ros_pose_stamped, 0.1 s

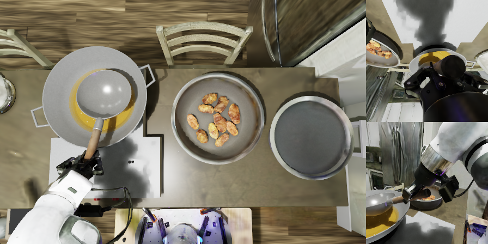R 422 291 292, 54 -1 -84, 2 100 -1, 31. Camera 454 -13 1011, 10 1 -99, -1 -100 -1
pose: {position: {x: 0.4224, y: 0.2912, z: 0.2915}, orientation: {x: 0.008, y: 0.960, z: -0.005, w: 0.279}}
gripper: {position: 0.0312}

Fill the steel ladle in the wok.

pose: {position: {x: 0.4336, y: 0.2639, z: 0.3476}, orientation: {x: 0.075, y: 0.940, z: -0.025, w: 0.331}}
gripper: {position: 0.0002}
